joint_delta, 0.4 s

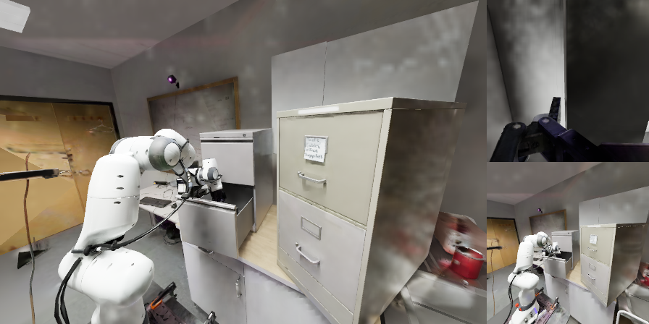R joints 15 18 1 -113 -11 132 105, 599 151 195, 7 -11 -99, 99 14 5, 88. Camera -86 -498 730, 81 54 -23, 54 -84 -5

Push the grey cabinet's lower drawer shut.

R494402512572543326459500
